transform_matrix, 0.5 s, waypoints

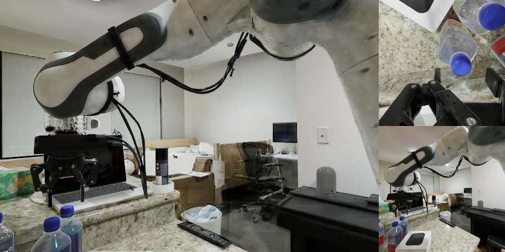R 631 227 195, 15 -5 -99, 22 98 -1, 64. Camera 23 399 365, 72 -70 1, -70 -72 -1
matrix: -0.964 0.218 0.152 0.631 0.214 0.976 -0.048 0.227 -0.159 -0.013 -0.987 0.195; gripper: 0.064

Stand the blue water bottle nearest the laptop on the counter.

matrix: -0.962 0.216 0.169 0.631 0.212 0.976 -0.041 0.226 -0.174 -0.003 -0.985 0.169; gripper: 0.063
